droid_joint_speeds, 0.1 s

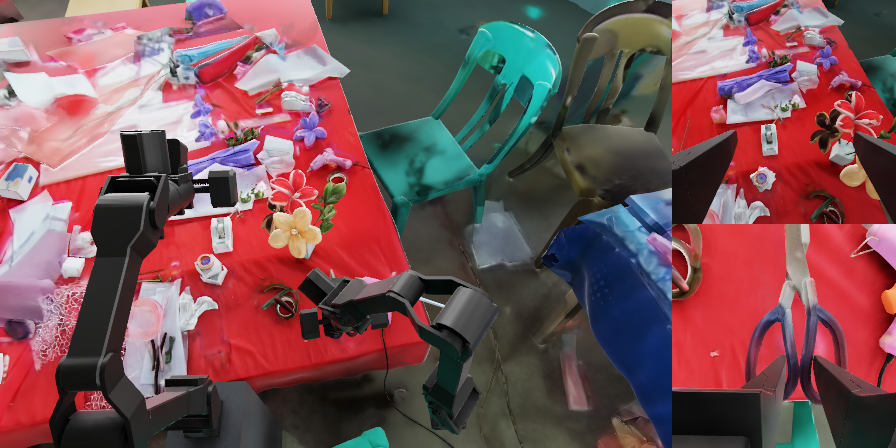R joints 49 100 37 -16 9 41, 202 -39 68, 25 4 -97, 12 -99 -1, 17. L joints -1 70 74 -45 0 -1, 352 226 404, 76 -1 -64, 0 -100 1, 85. Camera -134 -24 975, 56 -1 -83, -3 -100 -1

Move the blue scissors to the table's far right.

[-0.99, 0.18, 0.29, 0.03, -0.24, -0.50, 1.00, 0.00, 0.00, 0.00, 0.00, 0.00, 0.00, 0.00]
